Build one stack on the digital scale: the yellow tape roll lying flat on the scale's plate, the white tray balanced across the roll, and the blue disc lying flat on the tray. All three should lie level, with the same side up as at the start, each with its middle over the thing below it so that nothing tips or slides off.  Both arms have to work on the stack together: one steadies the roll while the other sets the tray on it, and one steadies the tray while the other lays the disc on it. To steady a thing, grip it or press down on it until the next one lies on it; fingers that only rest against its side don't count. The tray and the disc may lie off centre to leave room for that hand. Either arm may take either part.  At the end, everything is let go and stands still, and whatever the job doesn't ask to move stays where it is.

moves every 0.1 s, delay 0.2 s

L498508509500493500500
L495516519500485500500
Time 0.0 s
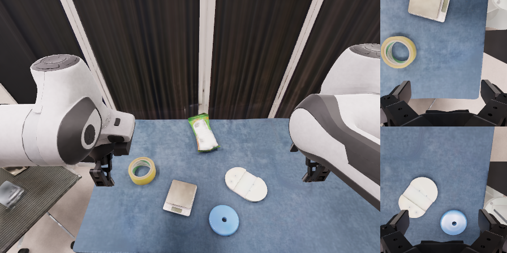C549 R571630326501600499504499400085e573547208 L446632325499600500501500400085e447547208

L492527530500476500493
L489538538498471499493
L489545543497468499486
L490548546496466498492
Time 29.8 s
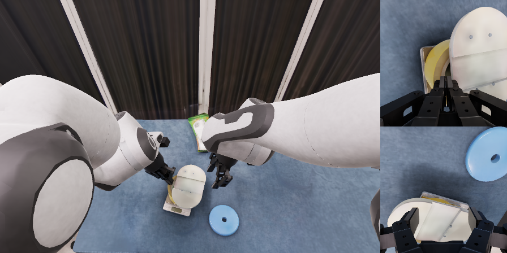C549 R518680338462590481524489403059e563543268 L478687344535593488587463466002e450544270

R516536463497480518500 L503484477512522519499
R508542468497482516500 L503487475512522519499
R499540478498488510500 L502492476512522519499
R493536485498493505500 L502496477513522519499
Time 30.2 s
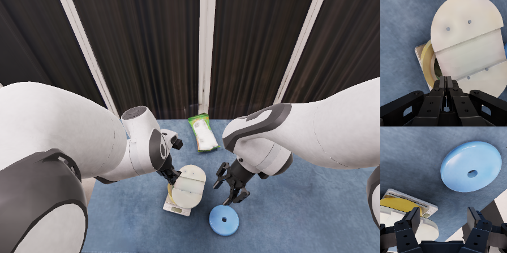C549 R523687326449581469545494411059e565544272 L481683340517598491580481443002e452542263

R493524493499497502500 L501501482511516514499
R494515499 L501505485509511510499
R498509503 L498503490506506506499
R500507503 L496500495504503505499
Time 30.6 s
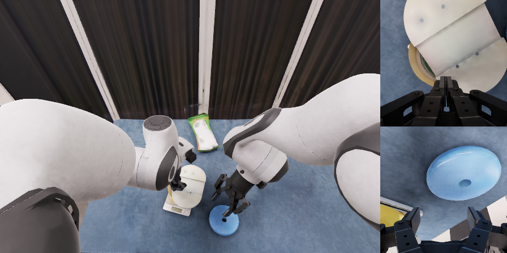C549 R522694322447577464550494414059e563547278 L483684335503600498569496427002e454541258

R501507503 L496497498504501504499
R501507502 L496496500504500503499
R502507501 L497496500504500503499
R502507500 L497496499504500503499
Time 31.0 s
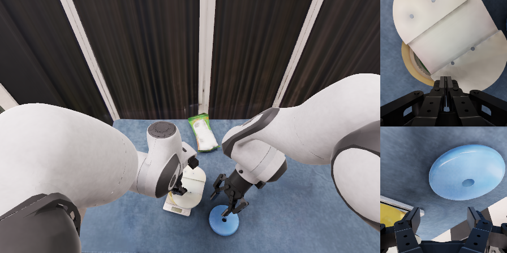C549 R521694322447577465550495414059e563547279 L482685334501600499567498426002e454540257

R501505500 L497496498503500502499
R500503500 L498496498
L498497498
L499498499
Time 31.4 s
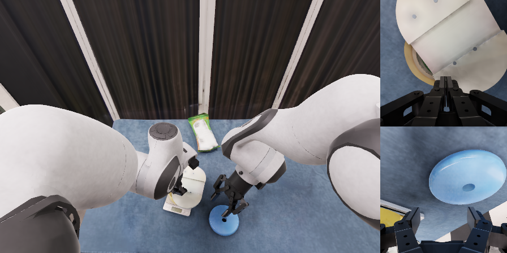C549 R522696322448578465551495414059e562548280 L482684334500600501567501426002e454540256

R501498501
hold
hold
hold
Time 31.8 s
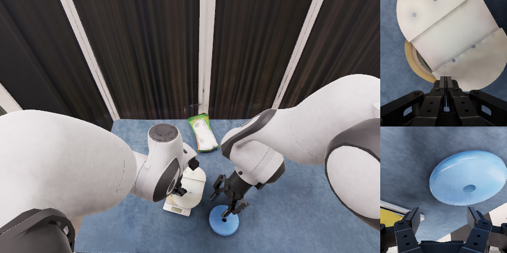C549 R522696323448578465550495414059e562548280 L482684333499600502567502426002e454540255

hold
hold
hold
hold
